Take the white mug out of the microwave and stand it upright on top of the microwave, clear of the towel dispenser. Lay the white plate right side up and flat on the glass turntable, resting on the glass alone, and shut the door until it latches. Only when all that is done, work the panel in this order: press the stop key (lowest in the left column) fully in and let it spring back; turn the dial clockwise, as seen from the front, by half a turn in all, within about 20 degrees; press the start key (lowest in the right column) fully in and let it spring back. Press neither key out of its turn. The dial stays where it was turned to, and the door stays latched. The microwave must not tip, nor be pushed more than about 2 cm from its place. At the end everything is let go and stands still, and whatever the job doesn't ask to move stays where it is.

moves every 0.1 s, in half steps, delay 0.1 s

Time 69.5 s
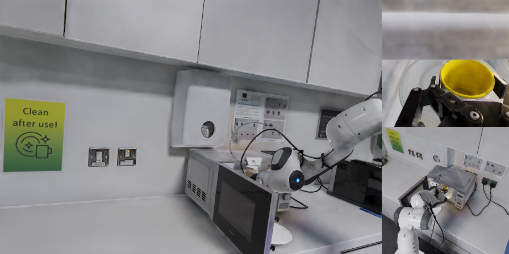C506 R569593539461535585591500541081e660506424

R496478491
R494480495
R492480496
R491480497
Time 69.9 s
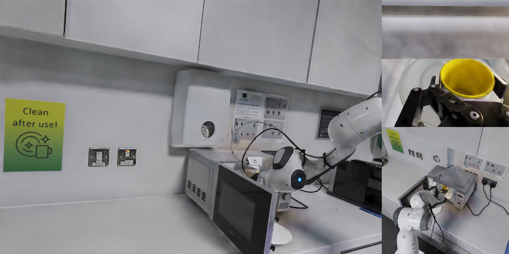C506 R570592538462535585591500541081e661505423

R491482497
R493486497
R497492499
hold
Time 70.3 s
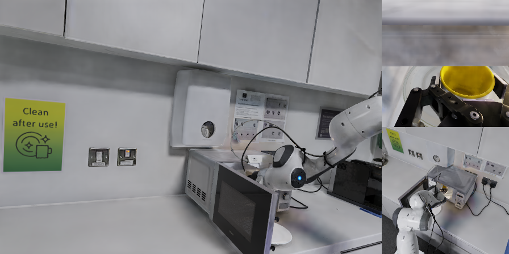C506 R568590537461534585591500542081e661505423

R502502503
R502504503
R501504502
R498504501
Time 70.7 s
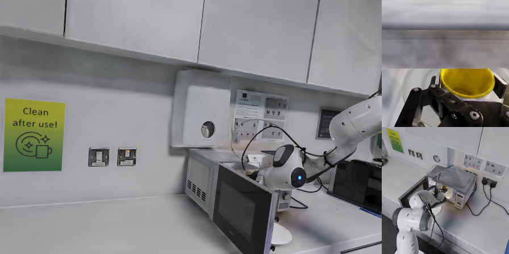C506 R569589538461534586591500541081e661505422

R497504499
R497504499
R498504501
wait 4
R510500483
R522498465
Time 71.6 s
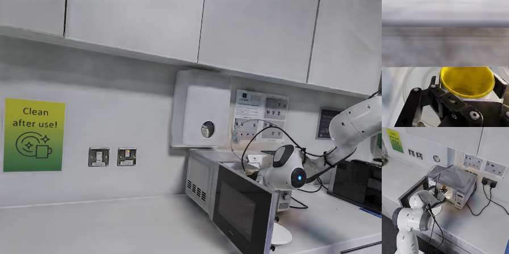C506 R569590537461534585591500542081e662504422

R537494444500502500490
R550484427501504502490
R559474419504506502490
R565468415505508504490
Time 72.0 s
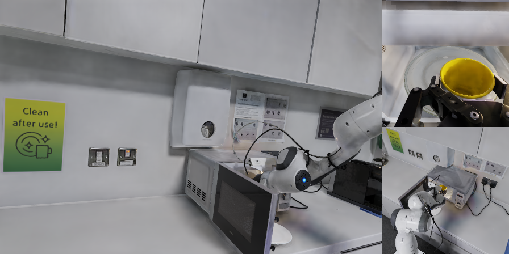C506 R573592530462537585591500541081e665502418

R568460415505508504490
R569456417506508501490
R567436428506508501490
R564420437507506500490
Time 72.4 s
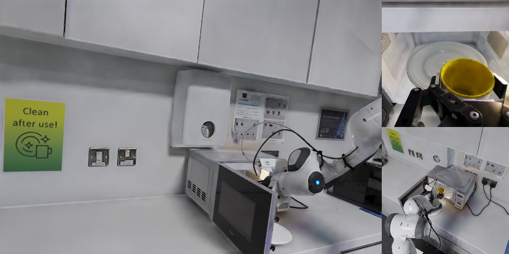C506 R580589519464537586592501538081e673497410

R555392456508506502490
R549372472508506502490
R540360485506506501490
R539356493504506499490
